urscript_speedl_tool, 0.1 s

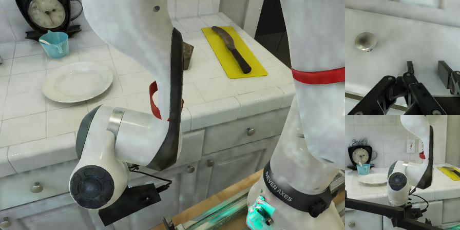R -134 615 445, -4 75 66, -91 24 -33, 40. Camera 714, 1 69 73, 100 -1 0

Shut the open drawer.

speedl(in_tool([-0.028, 0.003, 0.023, -0.01, -0.06, -0.01]), a=5)
rq_move(139)
